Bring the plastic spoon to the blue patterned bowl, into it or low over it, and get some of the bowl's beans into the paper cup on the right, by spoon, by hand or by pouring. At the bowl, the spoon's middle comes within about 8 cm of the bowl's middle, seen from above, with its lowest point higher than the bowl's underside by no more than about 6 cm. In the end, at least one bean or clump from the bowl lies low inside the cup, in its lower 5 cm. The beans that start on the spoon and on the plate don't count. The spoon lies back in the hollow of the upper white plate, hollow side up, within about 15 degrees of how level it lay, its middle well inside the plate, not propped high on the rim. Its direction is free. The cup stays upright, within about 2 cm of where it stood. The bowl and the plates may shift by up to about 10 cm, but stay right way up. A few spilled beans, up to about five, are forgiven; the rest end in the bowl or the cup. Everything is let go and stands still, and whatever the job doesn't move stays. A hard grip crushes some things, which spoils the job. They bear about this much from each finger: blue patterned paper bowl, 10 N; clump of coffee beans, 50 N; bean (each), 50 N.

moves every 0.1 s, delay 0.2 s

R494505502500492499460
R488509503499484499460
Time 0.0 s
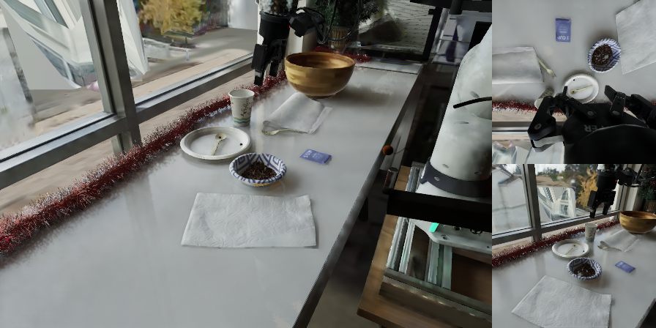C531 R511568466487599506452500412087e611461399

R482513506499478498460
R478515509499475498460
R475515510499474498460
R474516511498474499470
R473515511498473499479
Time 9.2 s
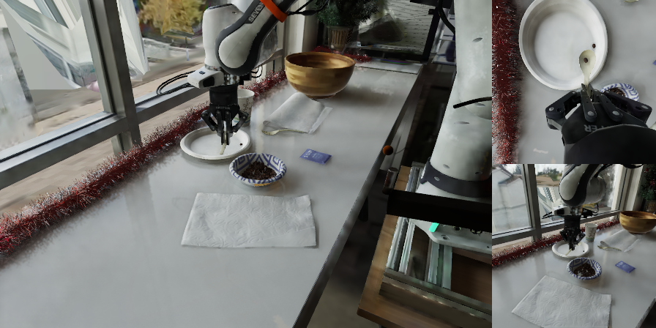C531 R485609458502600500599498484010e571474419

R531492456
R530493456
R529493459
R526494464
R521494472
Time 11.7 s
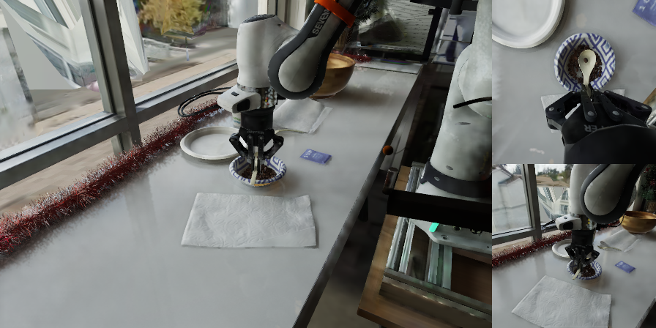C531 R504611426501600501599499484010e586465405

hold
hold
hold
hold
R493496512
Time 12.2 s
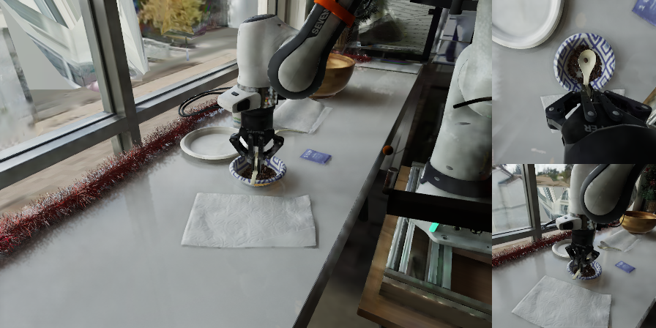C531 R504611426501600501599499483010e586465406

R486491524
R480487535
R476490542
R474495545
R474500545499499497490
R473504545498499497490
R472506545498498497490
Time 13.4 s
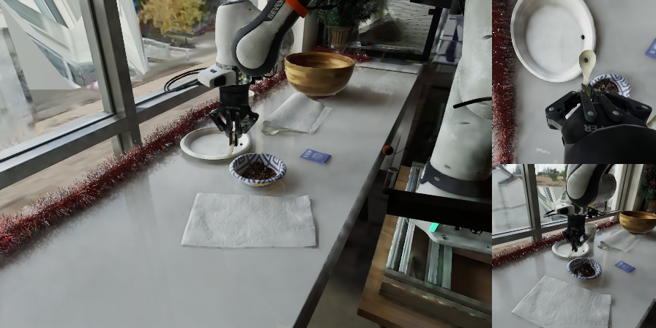C531 R489606454498600502598502482010e577470415

R472506546498498497490
R472506546498499497490
R475516541498499497490
R478523534498499497490
R483528527498498498490
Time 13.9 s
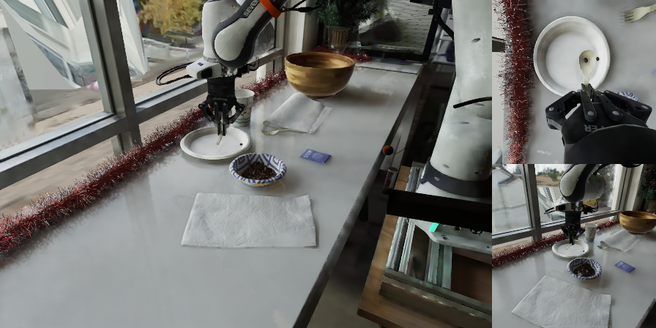C531 R480606470499600502598501482010e569476422

R487524519498498498490
R491522513
R493519510
R495517507
R496516507
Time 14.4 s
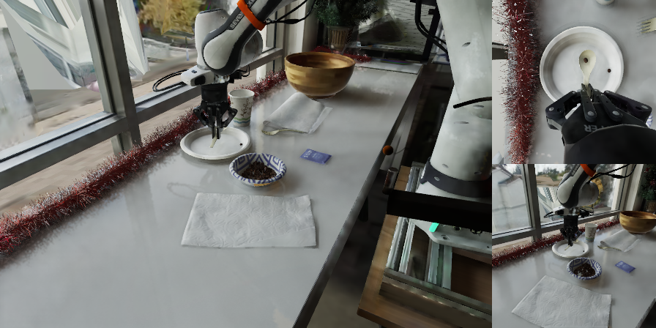C531 R475614477500600501598500482010e563483427

R496515507
R496514507
R495514508
R495514508
R496513508
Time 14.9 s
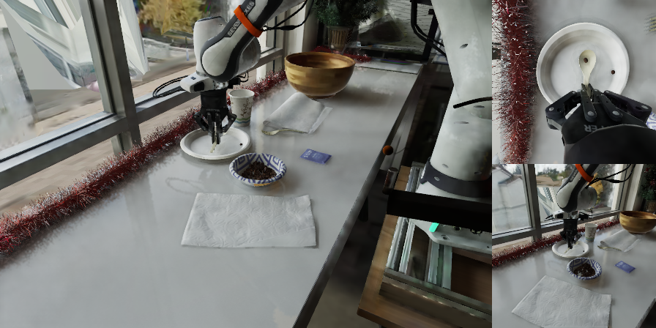C531 R475618477501600500598499482010e560486429

R496510507
R496507507
R496505506
R497504506
R497504506
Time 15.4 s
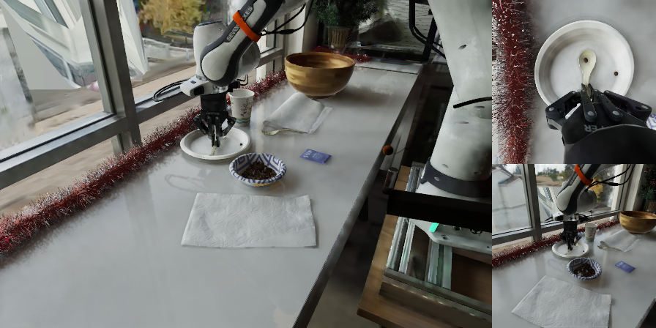C531 R475620478501600500598499482010e559487430

R497504505
R498504504
R498502501
hold
hold
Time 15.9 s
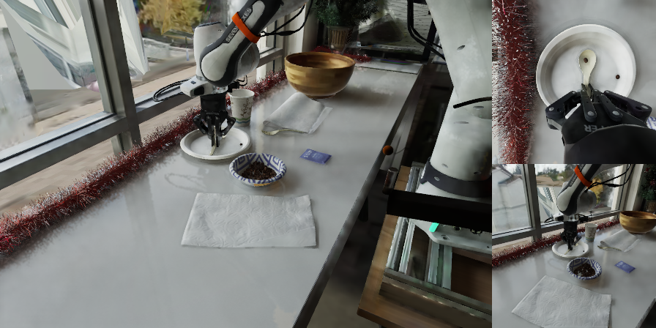C531 R474621479501600500599499483010e559488431

hold
hold
hold
hold
R501500500500501499516
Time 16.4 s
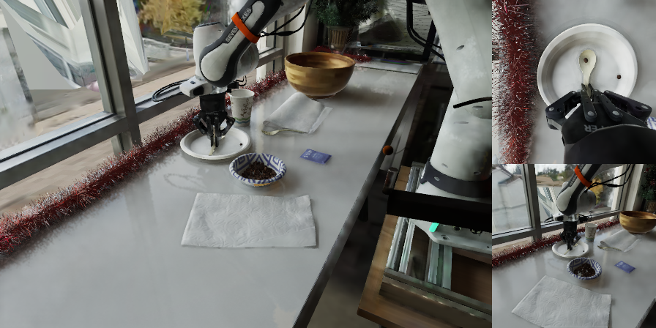C531 R474621479501600500599499484010e559489431

R501500500500501499516
R501500500500501499515
R501500500500501499508
hold
hold
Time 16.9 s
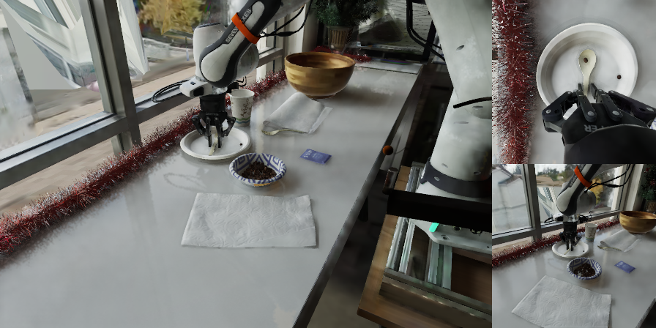C531 R474622479501600500599499484026e559489431

hold
hold
hold
hold
hold
hold
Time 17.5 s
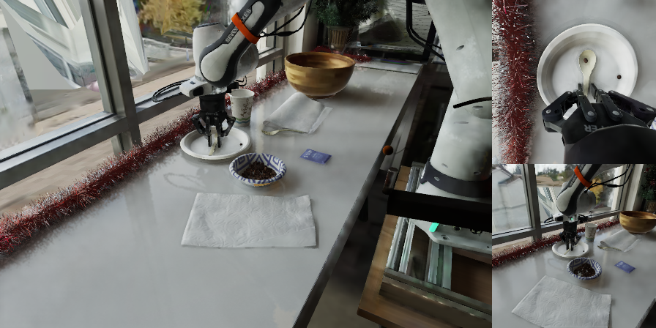C531 R474622479501600500599499483026e559489431

hold
hold
hold
R503478494498502501500
R506457488495505501500
R514449475490511503487
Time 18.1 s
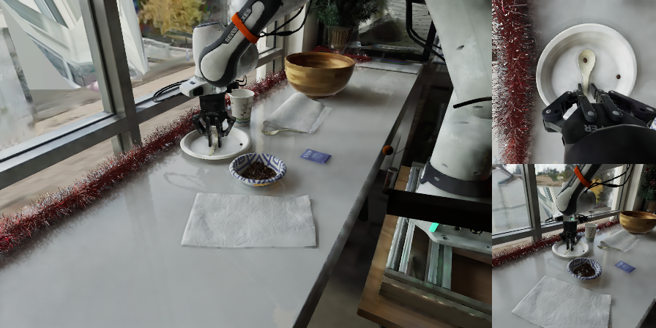C531 R474621479502600500599498483026e559488431

R521448463486515505487
R529464456484517506489
R536480451483518507500
R532492461487514505500
R532497461488513506500
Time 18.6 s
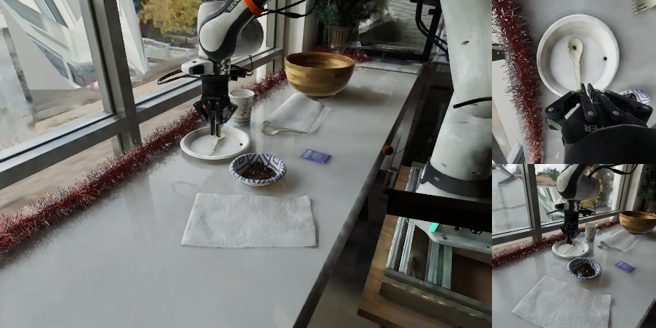C531 R476608471497599487595499469013e566481428

R530498461489514508500
R524497468492512508500
R527497468492512509500
R529496466491514510500
R526496473494512509500
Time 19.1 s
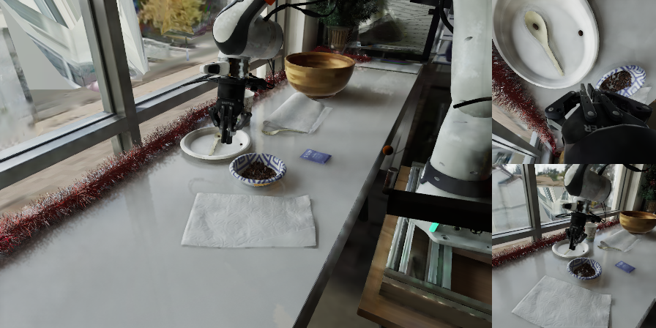C531 R485608456489595471588496452013e574475425

R529497472494512509500
R529497472495513509500
R527497475496512509500
R527501479498510508500
R524503485499508507500
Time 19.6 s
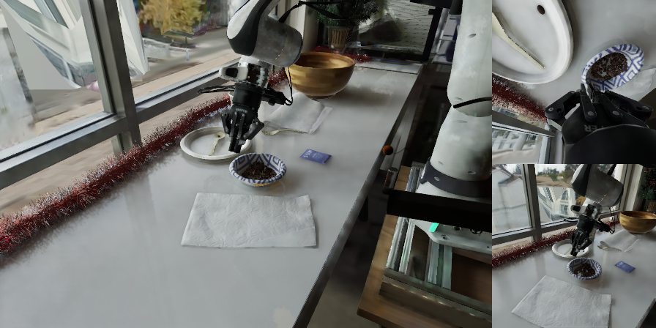C531 R491608443475588460579495439013e580471421

R522505489500507506500
R520505492501506505500
R518504495502505504500
R516503497503505504500
R515502499503505504500
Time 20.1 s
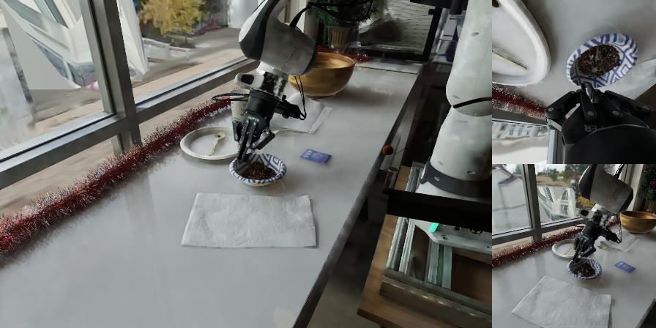C531 R495610435466583457573495432013e582469418

R515502499503504504500
R516503499503504503500
R515502501503503503500
R514501503504503502500
R512500506504502502500
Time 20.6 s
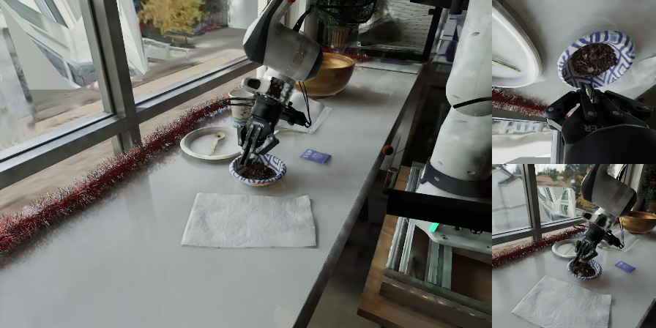C531 R497611432461581457571496429013e583468417

R511499507504502501500
R511499507505501501500
R511499507505501501500
R509498505504501501500
R507498503
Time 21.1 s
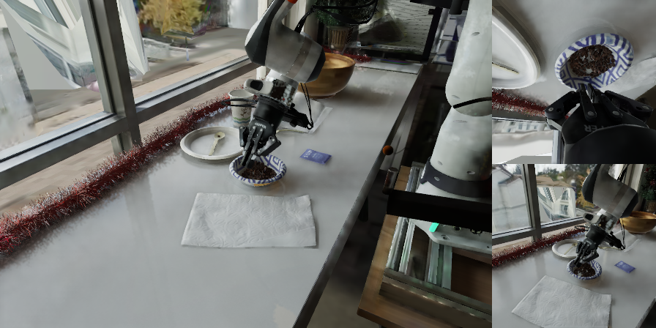C531 R498612432460581458570497428013e583468417

R504498501
hold
hold
R498501500
R498502500
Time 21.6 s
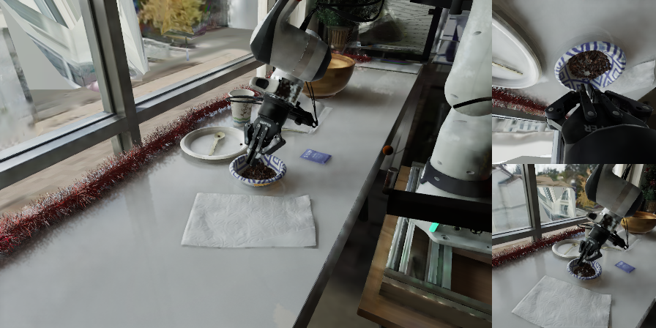C531 R501611433459582461569500428013e585467415

R498502500
R498502500
R498502500
R498502500
R498502500
R498502500
R499509501
R499515502
R499518503
R498518502
R497516502
R496513502
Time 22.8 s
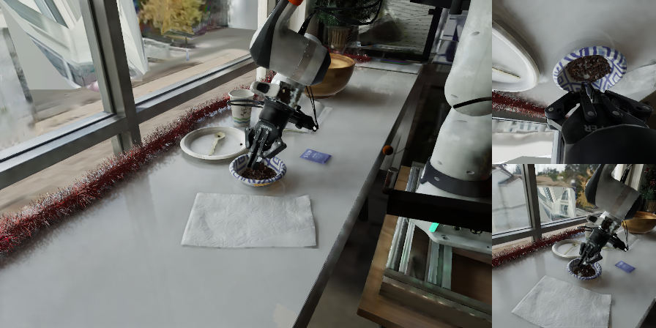C531 R501614433459582461569499428013e584468417

R496509502
R496508502
R496508502
R497506502
R497506502
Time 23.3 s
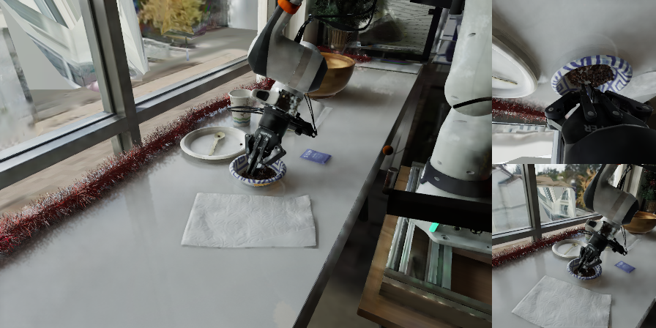C531 R501619433460582460569499428013e581470420

R497505502
R497504502
R498503501
R498502501
R498502501
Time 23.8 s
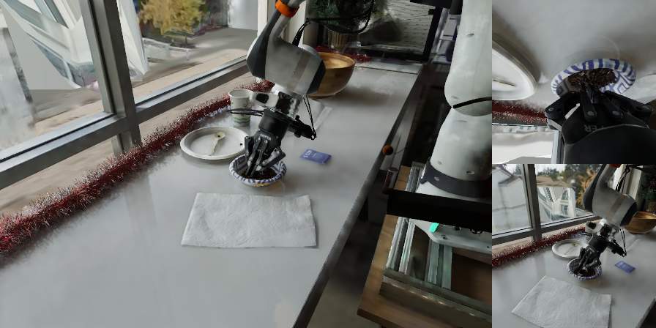C531 R501620433459582460569499428013e579471421

R498502501
R498502501
R499502501
hold
hold
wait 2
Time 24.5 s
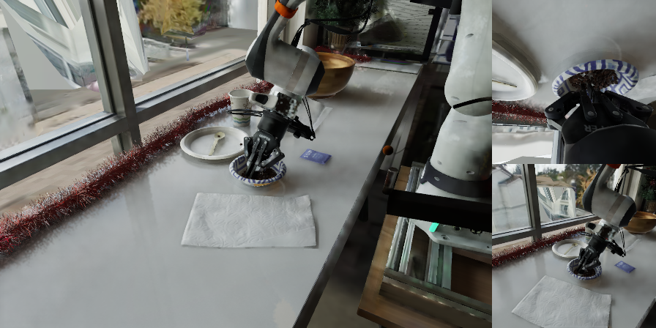C531 R501621434459582460569499428013e579471422

hold
R500499500500500500487
R500499500500500500487
R500499500500500500490
R500499500500500500492
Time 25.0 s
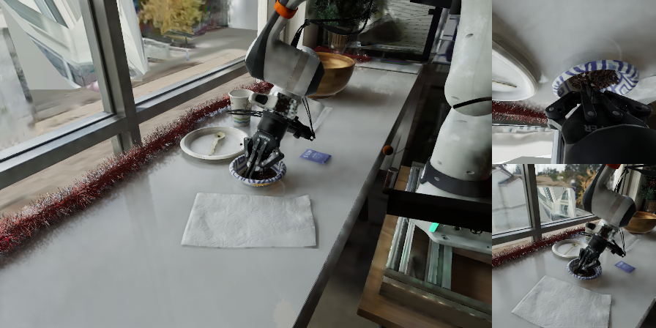C531 R500621434459582460569499428009e579471422

R500499500500500500492
R500499500500500500492
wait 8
R500486502
R500472504501500499492
R500453511503500496492
R501437517505500494492
R502435529506501492492
R503439539508501490492
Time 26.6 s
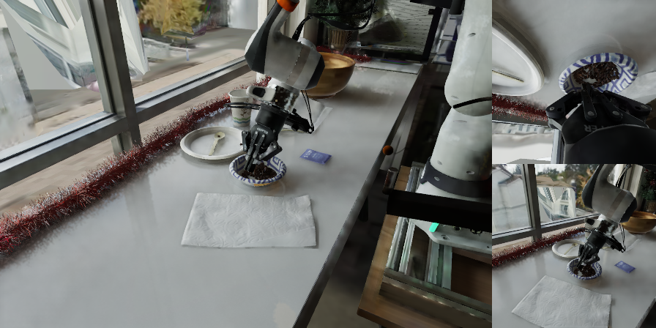C531 R499615437461584463570500428007e582469419

R504456544507501489492
R504472545506501489492
R504484544505502490492
R503491545504502490492
R502493546504501489492
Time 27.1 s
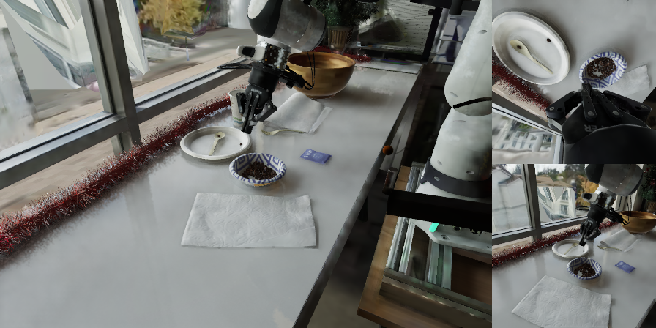C531 R498596453470592474570503428007e591465411

R500494546504501489492
R498494547504501489492
R498495548504501489492
R498495549504501490492
R498496550504502490492
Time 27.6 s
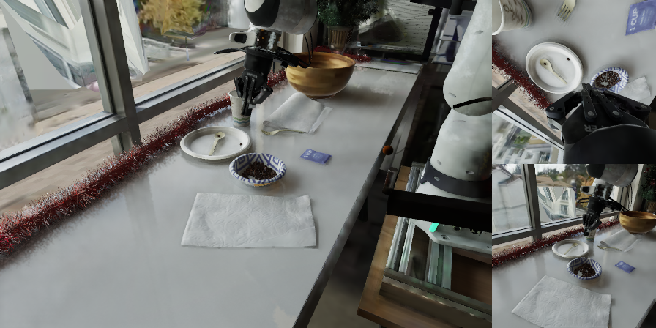C531 R498591470479596484570503428007e589466415

R498497550504502490492
R498498550504502489492
R498500551504502490492
R498502552504502490492
R498504552503502491492
